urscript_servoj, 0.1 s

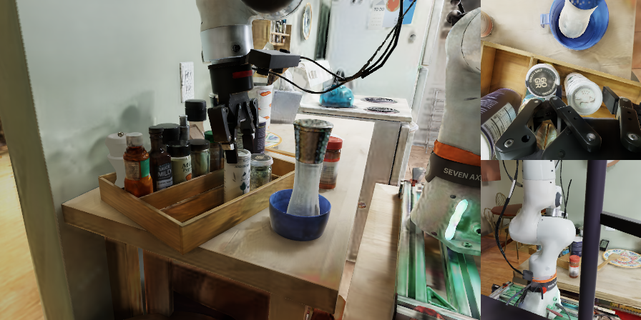R joints 12 -5 9 -147 7 134 16, 368 160 116, -18 1 -98, 1 100 1, 62. Camera 122 651 301, 42 -84 -34, -89 -46 3
servoj([0.2152, -0.0936, 0.1639, -2.5633, 0.1140, 2.3308, 0.2737])
rq_move(76)

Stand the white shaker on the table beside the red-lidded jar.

servoj([0.2149, -0.0733, 0.1647, -2.5521, 0.1073, 2.3419, 0.2749])
rq_move(77)
